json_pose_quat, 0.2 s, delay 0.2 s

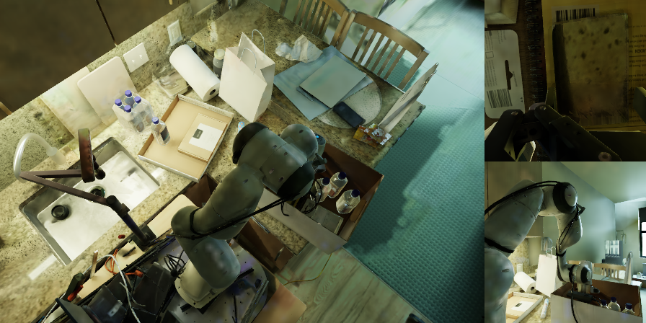R 458 -32 197, -25 -3 -97, -11 99 0, 78. Camera -88 -205 1489, 35 30 -89, 66 -75 1
{"arm": {"position": [0.458, -0.032, 0.197], "rotation": [0.127, 0.053, -0.990, 0.007], "gripper": 0.078}}

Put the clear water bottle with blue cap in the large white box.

{"arm": {"position": [0.479, -0.030, 0.279], "rotation": [0.126, 0.053, -0.991, 0.007]}}
